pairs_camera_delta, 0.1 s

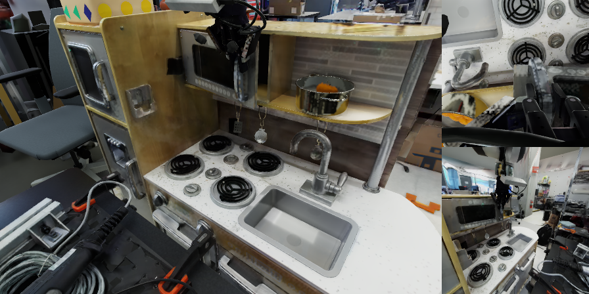R 41 -186 570, 21 73 65, -68 -36 63, 20. Camera 509, -5 -84 -54

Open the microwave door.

position x=-62 y=+19 z=-24 rotation rx=+1.1 ry=+10.2 rz=+6.4 grip=-20
